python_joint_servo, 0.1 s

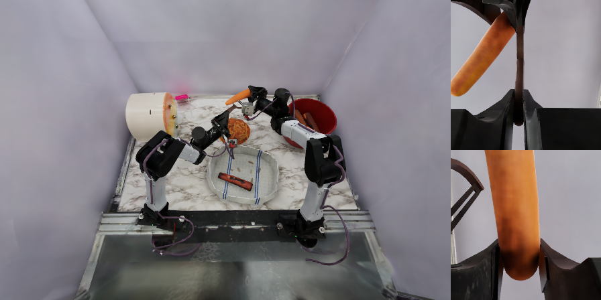R joints 18 115 82 29 -35 -83, 551 -50 255, 59 80 -5, 17 -6 98, 36. L joints -28 114 46 79 18 86, 449 43 204, 67 -72 19, 13 -13 -98, 10. Camera -110 16 853, 49 3 -87, 7 -100 0
right.servo_j([0.321, 2.005, 1.429, 0.509, -0.615, -1.456])
right.gripper.move(0.036)
left.servo_j([-0.497, 1.991, 0.810, 1.387, 0.311, 1.505])
left.gripper.move(0.010)

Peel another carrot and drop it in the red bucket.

right.servo_j([0.319, 2.012, 1.436, 0.504, -0.625, -1.459])
right.gripper.move(0.000)
left.servo_j([-0.498, 2.003, 0.814, 1.403, 0.296, 1.493])
left.gripper.move(0.000)
